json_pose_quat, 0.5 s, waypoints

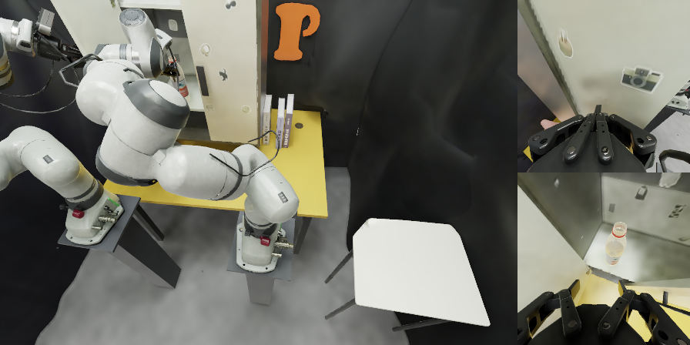R 457 142 514, 46 19 -87, 38 -93 0, 81. L 360 299 634, 40 -75 -53, -88 -47 0, 0. Camera -384 -383 1105, 59 9 -80, 15 -99 0
{"right": {"position": [0.457, 0.142, 0.514], "rotation": [0.051, -0.948, -0.187, -0.253], "gripper": 0.081}, "left": {"position": [0.360, 0.299, 0.634], "rotation": [0.252, 0.750, -0.449, 0.416], "gripper": 0.000}}

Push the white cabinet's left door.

{"right": {"position": [0.372, 0.038, 0.592], "rotation": [0.047, -0.949, -0.181, -0.253], "gripper": 0.080}}
